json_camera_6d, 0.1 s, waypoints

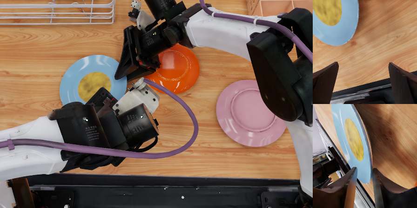R -83 -74 722, -79 34 51, 58 18 79, 25. L -119 58 635, -5 -19 98, 72 68 16, 76. Camera 698, -1 -35 -94
{"right": {"position": [-0.083, -0.074, 0.722], "rotation": [-0.181, -0.922, 0.341, 0.584, 0.179, 0.792], "gripper": 0.025}, "left": {"position": [-0.119, 0.058, 0.635], "rotation": [0.695, -0.712, -0.102, 0.718, 0.677, 0.164], "gripper": 0.076}}

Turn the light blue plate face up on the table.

{"right": {"position": [-0.059, -0.076, 0.719], "rotation": [-0.182, -0.920, 0.347, 0.588, 0.181, 0.788], "gripper": 0.025}, "left": {"position": [-0.077, 0.068, 0.625], "rotation": [0.786, -0.606, -0.121, 0.615, 0.749, 0.245], "gripper": 0.069}}
